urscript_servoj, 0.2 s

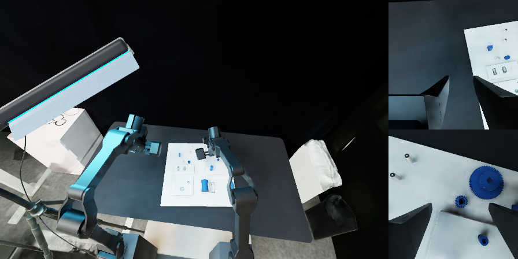R joints 13 120 92 -34 -1 -7, 493 -132 57, 44 12 -89, 33 -94 5, 75. L joints -9 93 92 -61 -1 -3, 386 189 212, 46 -6 -89, -11 -99 1, 32. Camera -44 -67 861, 66 4 -75, 7 -100 1
servoj([0.2272, 2.1016, 1.6056, -0.5996, -0.0141, -0.1187]) # right
rq_move(33) # right
servoj([-0.1600, 1.6231, 1.6002, -1.0670, -0.0159, -0.0531]) # left
rq_move(159) # left

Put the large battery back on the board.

servoj([0.2359, 2.0713, 1.5990, -0.6468, -0.0152, -0.1846]) # right
rq_move(30) # right
rq_move(160) # left
